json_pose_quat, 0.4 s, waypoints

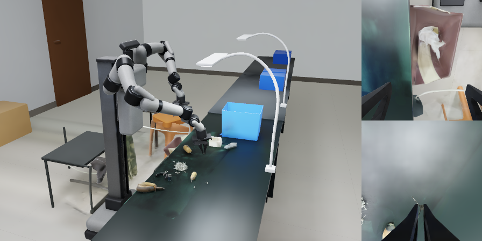R 495 -143 79, 15 3 -99, 92 36 15, 6. L 238 202 146, -1 0 -100, -100 0 1, 89. Camera 909 -1657 833, -32 88 -34, 94 34 0
{"right": {"position": [0.495, -0.143, 0.079], "rotation": [0.051, 0.561, 0.824, 0.054], "gripper": 0.006}, "left": {"position": [0.238, 0.202, 0.146], "rotation": [0.003, 0.708, -0.706, -0.002], "gripper": 0.089}}

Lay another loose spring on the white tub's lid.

{"right": {"position": [0.502, 0.027, 0.084], "rotation": [0.059, 0.503, 0.858, 0.086], "gripper": 0.000}}
